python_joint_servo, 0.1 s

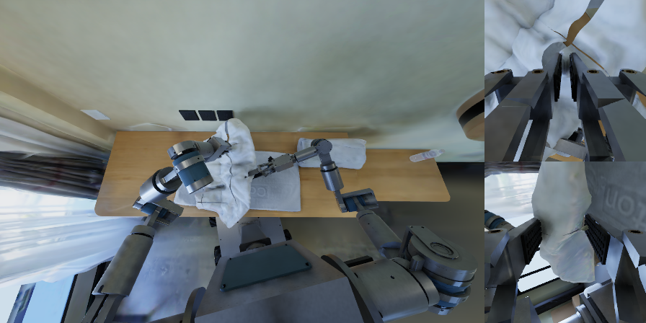R joints 127 -70 -105 -82 95 92 34, 366 -40 193, -9 93 -37, -14 -38 -92, 44. L joints -146 -100 145 -100 -35 111 -107, 500 31 263, 32 -26 -91, 44 -81 39, 9. Camera 246 20 874, 28 -6 -96, -21 -98 0
right.servo_j([2.211, -1.218, -1.841, -1.431, 1.660, 1.610, 0.589])
right.gripper.move(0.044)
left.servo_j([-2.546, -1.747, 2.538, -1.745, -0.615, 1.944, -1.861])
left.gripper.move(0.009)

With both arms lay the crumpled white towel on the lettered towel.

right.servo_j([2.191, -1.200, -1.835, -1.424, 1.671, 1.614, 0.560])
right.gripper.move(0.000)
left.servo_j([-2.542, -1.749, 2.567, -1.730, -0.609, 1.915, -1.879])
left.gripper.move(0.000)
